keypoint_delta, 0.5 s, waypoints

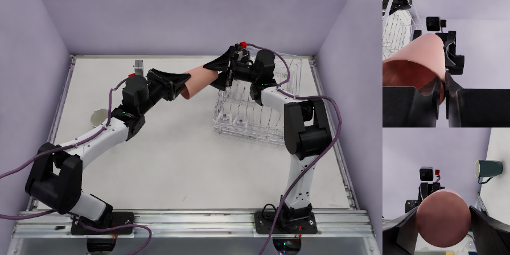R 59 708 609, -97 -1 26, -1 100 -2, 67. L -14 668 557, 59 8 80, 5 -100 6, 6. Camera 968, 0 87 49, 100 -1 0

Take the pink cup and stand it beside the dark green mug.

R500499500499487500501517499 L499499500501505499501493500
